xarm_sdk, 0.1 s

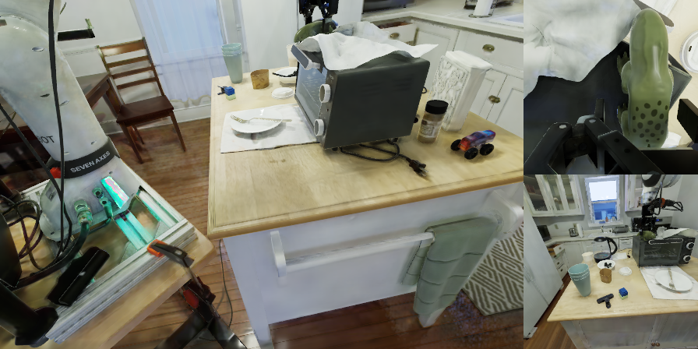R 690 -139 244, 0 0 -100, 21 98 0, 69. Camera -43 -640 396, 51 59 -62, 69 -71 -11
arm.set_servo_cartesian([689.7, -139.3, 243.9, 179.7, 0.2, 167.7])
arm.set_gripper_position(666)

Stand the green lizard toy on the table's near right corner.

arm.set_servo_cartesian([689.3, -136.0, 239.8, 180.1, 0.0, 167.7])
arm.set_gripper_position(569)
